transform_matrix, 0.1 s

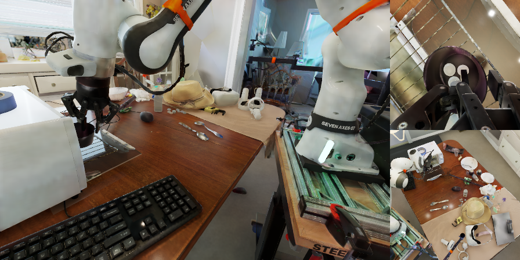R 666 268 116, 29 -4 -96, -85 -48 -23, 31. Camera 248 651 356, 25 -87 -42, -95 -31 8
matrix: 0.446 -0.847 0.288 0.666 -0.878 -0.476 -0.042 0.268 0.173 -0.234 -0.957 0.116; gripper: 0.031

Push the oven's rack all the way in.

matrix: 0.377 -0.892 0.250 0.653 -0.921 -0.390 -0.003 0.256 0.101 -0.229 -0.968 0.142
